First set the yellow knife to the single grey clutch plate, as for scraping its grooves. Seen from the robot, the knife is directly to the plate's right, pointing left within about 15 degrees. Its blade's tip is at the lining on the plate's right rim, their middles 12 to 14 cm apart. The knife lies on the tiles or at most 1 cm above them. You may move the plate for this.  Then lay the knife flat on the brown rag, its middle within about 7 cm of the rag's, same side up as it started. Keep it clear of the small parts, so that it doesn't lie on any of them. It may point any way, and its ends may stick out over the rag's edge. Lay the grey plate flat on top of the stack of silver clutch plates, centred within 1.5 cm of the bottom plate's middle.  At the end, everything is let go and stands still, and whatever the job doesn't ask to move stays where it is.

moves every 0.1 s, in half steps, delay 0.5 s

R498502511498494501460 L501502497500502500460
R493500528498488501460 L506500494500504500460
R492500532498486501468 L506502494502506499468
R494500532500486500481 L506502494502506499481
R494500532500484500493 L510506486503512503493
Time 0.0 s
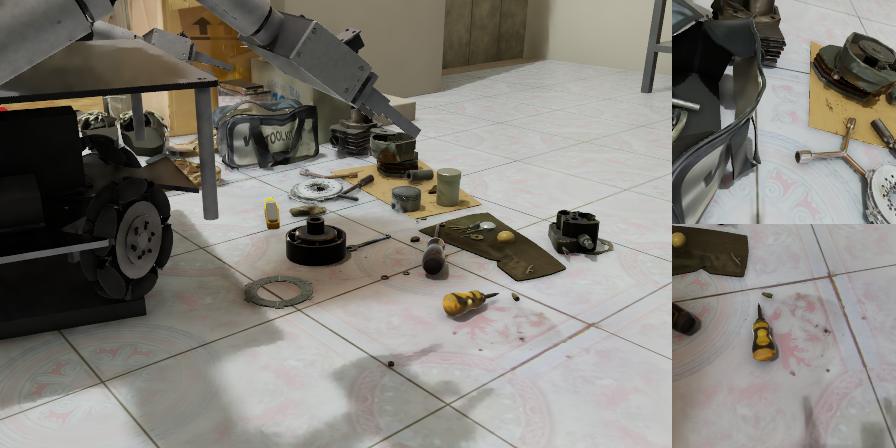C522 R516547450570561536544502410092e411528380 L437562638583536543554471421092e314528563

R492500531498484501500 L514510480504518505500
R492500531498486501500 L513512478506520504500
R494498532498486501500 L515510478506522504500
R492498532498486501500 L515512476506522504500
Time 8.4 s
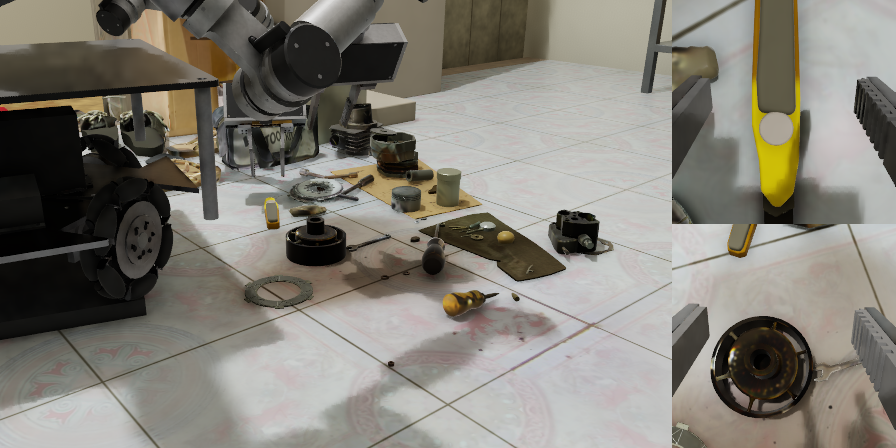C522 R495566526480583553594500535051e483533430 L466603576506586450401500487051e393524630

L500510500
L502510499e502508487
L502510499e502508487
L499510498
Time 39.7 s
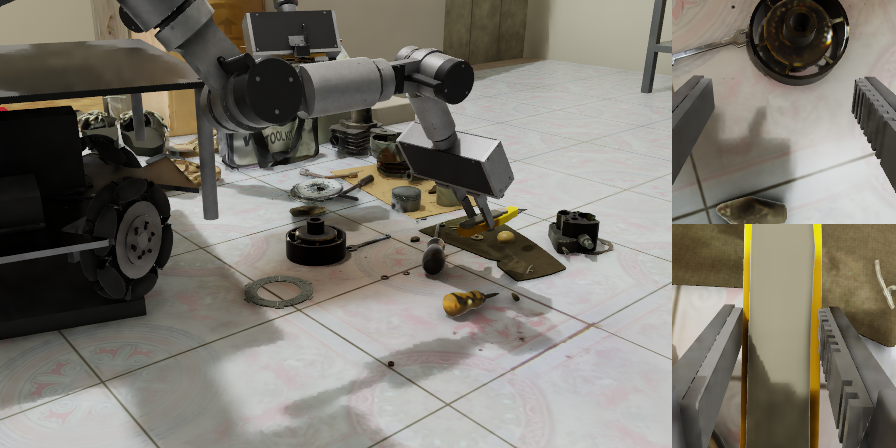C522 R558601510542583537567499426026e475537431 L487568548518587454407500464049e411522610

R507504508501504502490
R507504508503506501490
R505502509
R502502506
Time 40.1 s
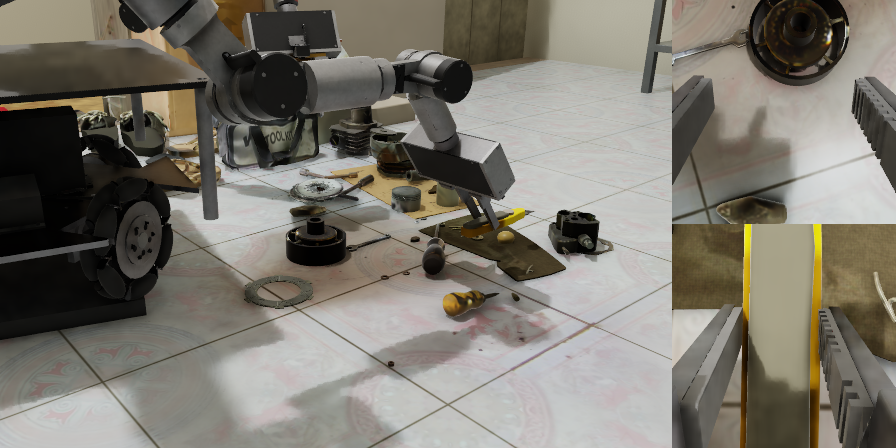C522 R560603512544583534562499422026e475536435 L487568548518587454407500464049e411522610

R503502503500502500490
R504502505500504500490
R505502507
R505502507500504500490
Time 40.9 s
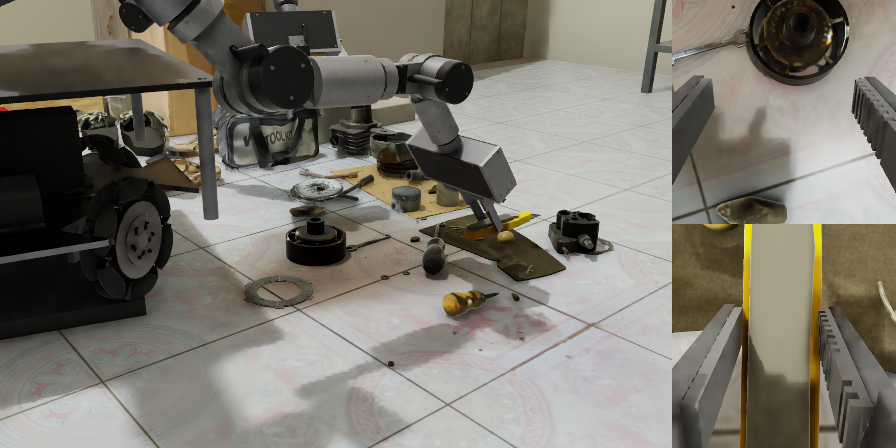C522 R562605515546583532558499419026e477534439 L487568548518587454407500464049e411522610

R505502507500504500490
R504502505
R504502505
hold
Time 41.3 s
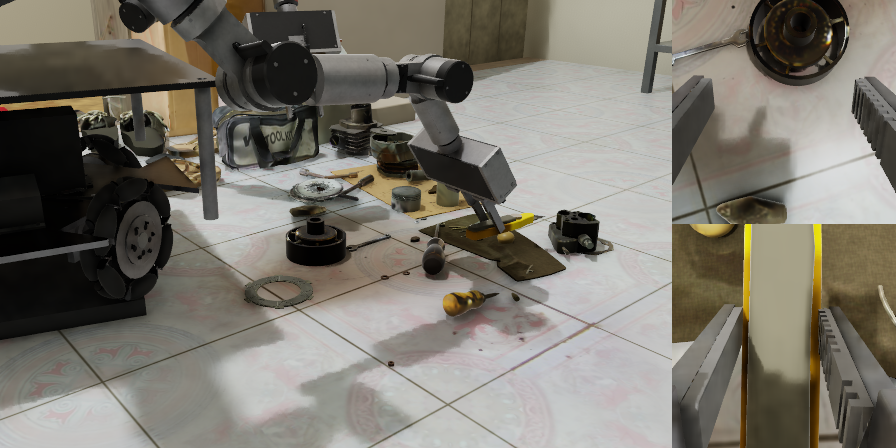C522 R563605515547583531556499417026e477533441 L487568548518587454407500464049e411522610

hold
hold
hold
R500502500
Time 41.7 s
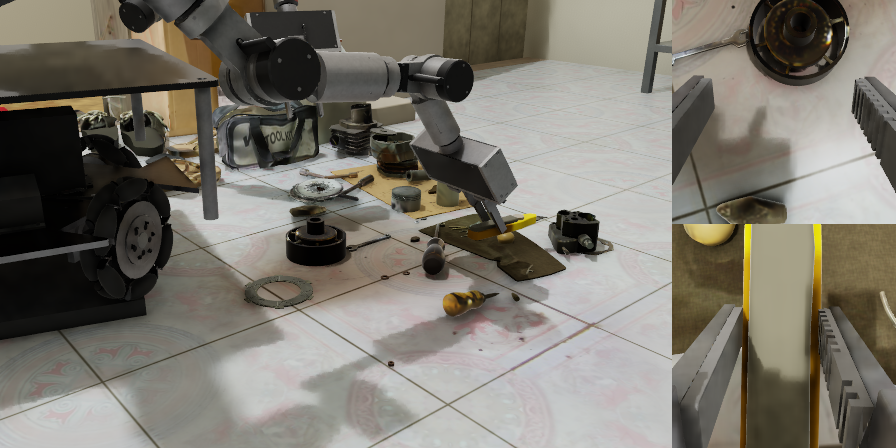C522 R564606516547583530554499416026e478532442 L487568548518587454407500464049e411522610

R500506500
R501508502
R501506502502502499490
R500506500
R498508501
R501508502
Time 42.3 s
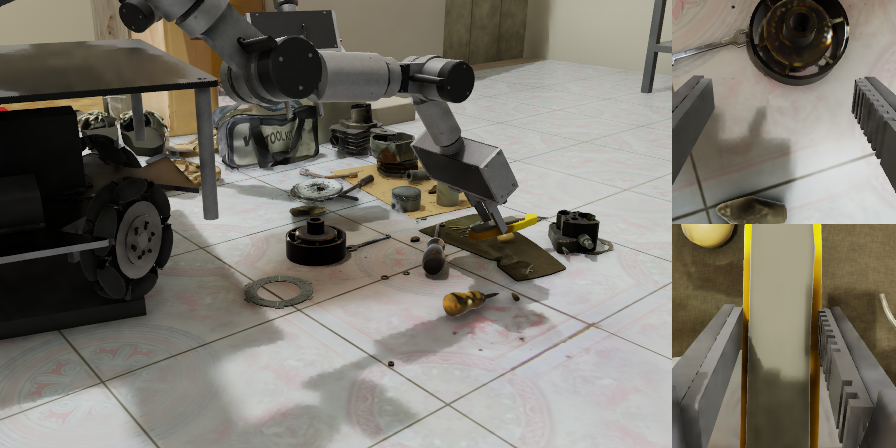C522 R565606516547583530554499416026e478532443 L487568548518587454407500464049e411522610

R501508502
R500506500
R500506500
R501508502
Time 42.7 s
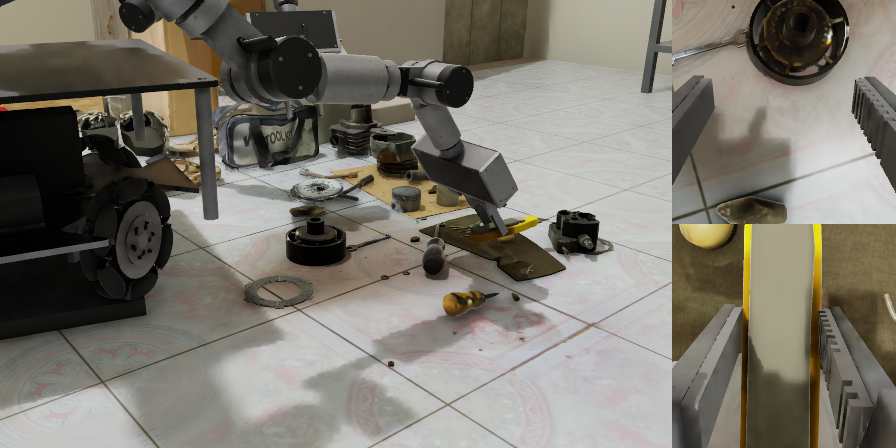C522 R565607517548582530554500416026e478532443 L487568548518587454407500464049e411522610

R501508502
R500506500
R500506500
R501508502
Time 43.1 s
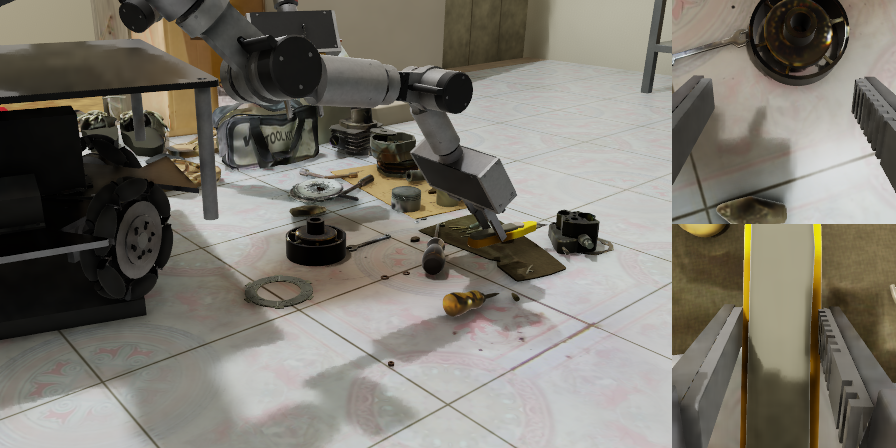C522 R565609517548583530553500415026e478532443 L487568548518587454407500464049e411522610

R501508502
R501506502
R500506500
R501506502
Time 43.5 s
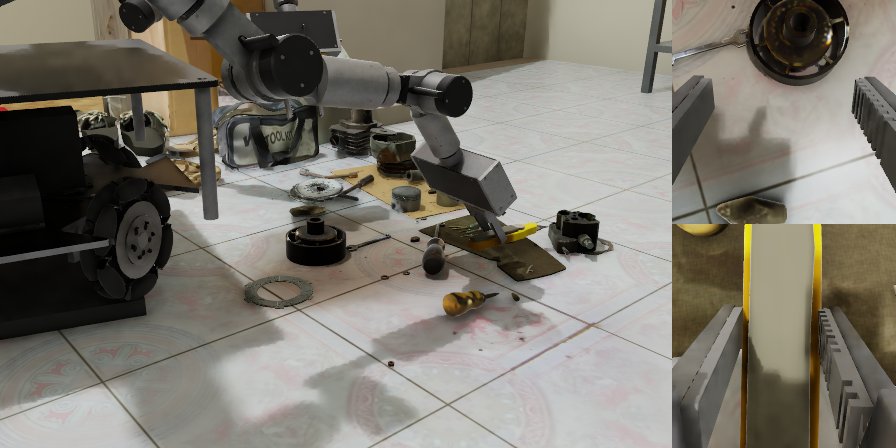C522 R565611517548583530553499415026e478532444 L487568548518587454407500464049e411522610

R500508500
R500508500
R501508502
R501508502
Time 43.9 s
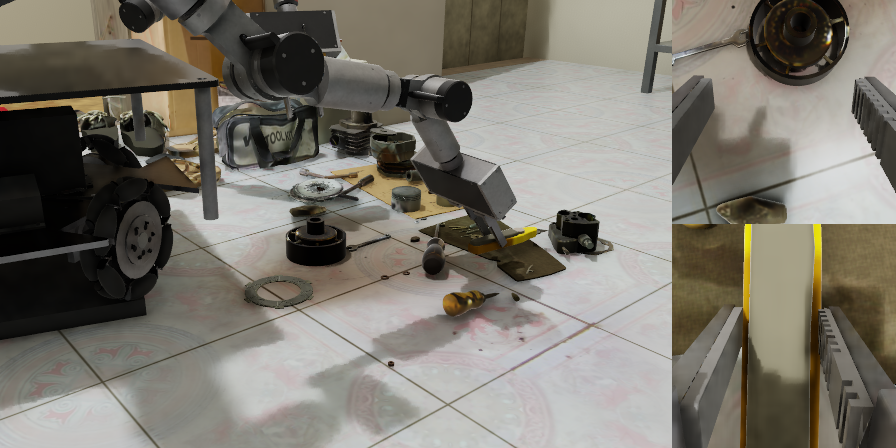C522 R565612517548583530553499415026e478531444 L487568548518587454407500464049e411522610

R501506502
R500506500
R500506500
R500508500
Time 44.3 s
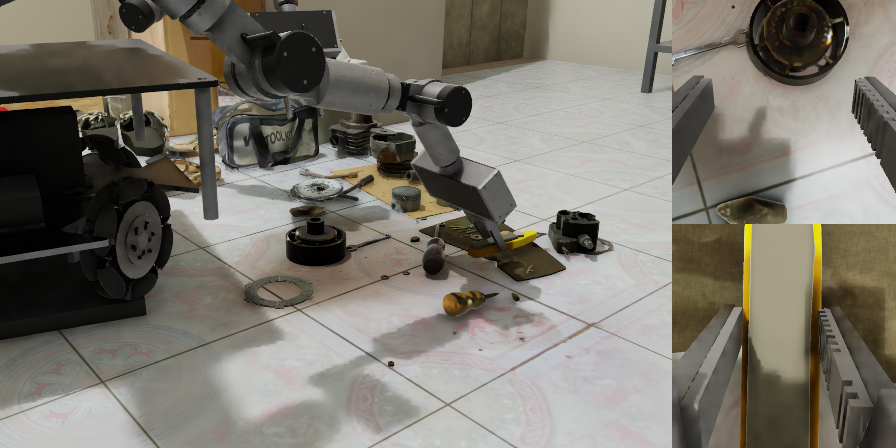C522 R565614517548583530553499415026e479531445 L487568548518587454407500464049e411522610

R501506502
R501506502
R501508502
R500506500
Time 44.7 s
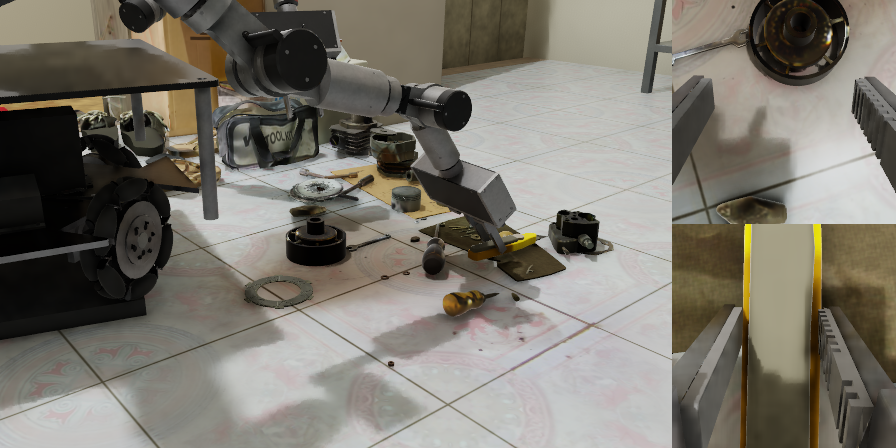C522 R565615517548583530553499415026e479531445 L487568548518587454407500464049e411522610

R498506501
R500508500
R500506500
R500506500
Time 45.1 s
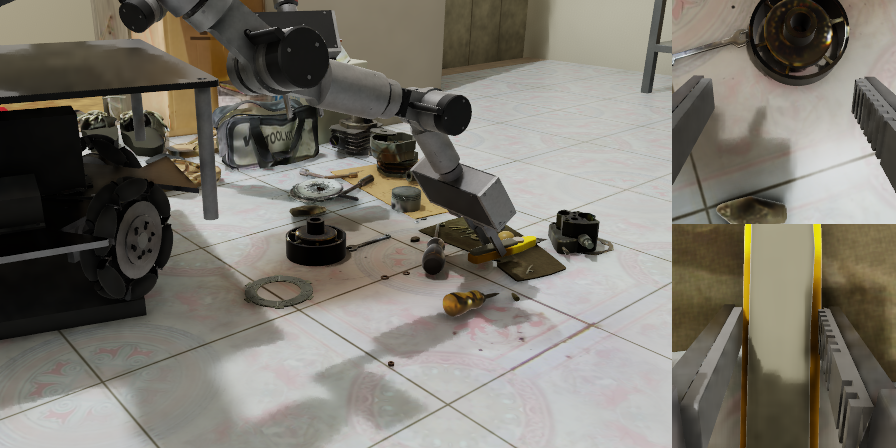C522 R565617517548583530553499415026e479530446 L487568548518587454407500464049e411522610

R500508500
R498508501
R500500500
R500500500
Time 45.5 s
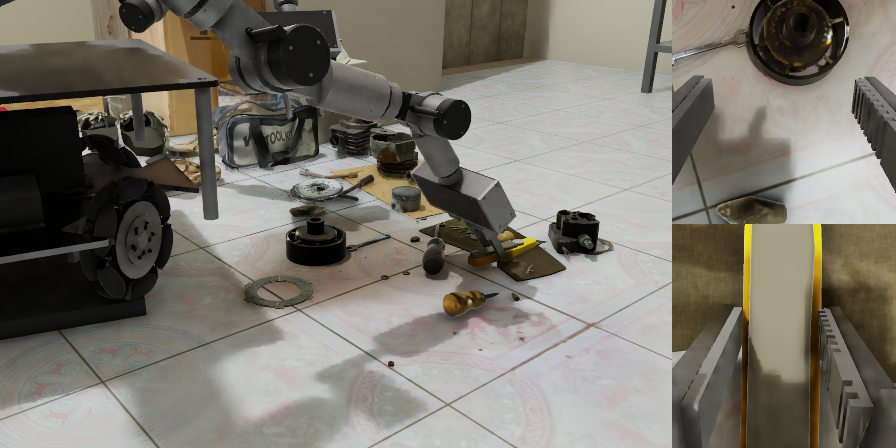C522 R565618517548582530553499415026e480530447 L487568548518587454407500464049e411522610

hold
hold
hold
R498502501500500500517
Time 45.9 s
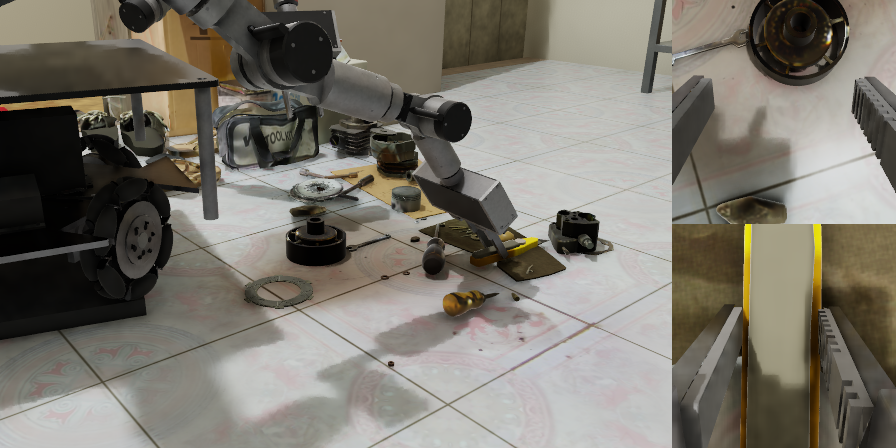C522 R566618518549582530553499415026e480529447 L487568548518587454407500464049e411522610

R500502500500500500517
R499502498500500500513
hold
hold
